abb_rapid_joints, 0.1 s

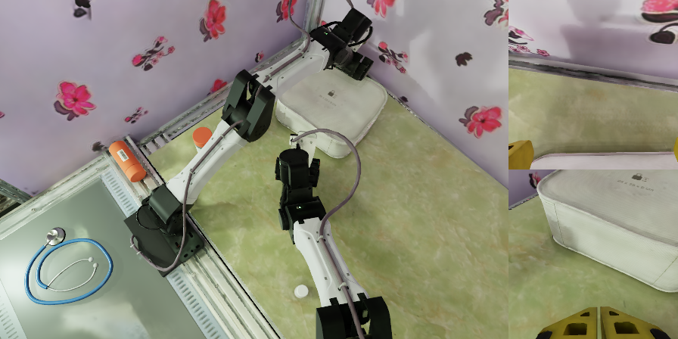R joints 61 134 99 3 18 9, 350 227 103, 65 56 -51, 66 -75 3, 0. L joints 3 156 151 -42 -5 -6, 670 367 99, 67 14 -73, 21 -98 1, 89. Camera 30 2 837, 25 32 -91, 78 -62 0
T_ROB_R: MoveAbsJ [61.0,133.7,98.9,2.9,18.2,8.8], vmax, fine, tool0;
T_ROB_R: g_MoveTo 0.0;
T_ROB_L: MoveAbsJ [2.8,155.8,151.0,-42.0,-5.1,-6.0], vmax, fine, tool0;
T_ROB_L: g_MoveTo 88.6;

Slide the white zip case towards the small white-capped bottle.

T_ROB_R: MoveAbsJ [62.0,135.9,101.1,5.6,20.7,10.5], vmax, fine, tool0;
T_ROB_L: MoveAbsJ [2.7,157.6,153.0,-50.0,-5.9,-7.6], vmax, fine, tool0;
T_ROB_L: g_MoveTo 88.1;
